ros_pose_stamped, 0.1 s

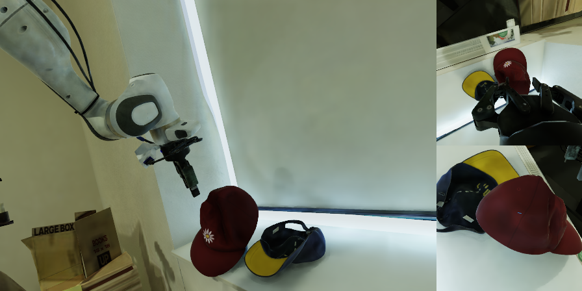R 564 80 249, 33 16 -93, 51 80 32, 64. Camera 45 -457 344, 79 61 2, 59 -76 -25
pose: {position: {x: 0.5644, y: 0.0802, z: 0.2486}, orientation: {x: 0.288, y: 0.939, z: 0.127, w: 0.137}}
gripper: {position: 0.0641}

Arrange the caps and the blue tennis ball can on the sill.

pose: {position: {x: 0.5692, y: 0.0838, z: 0.2517}, orientation: {x: 0.295, y: 0.936, z: 0.132, w: 0.142}}
gripper: {position: 0.0640}
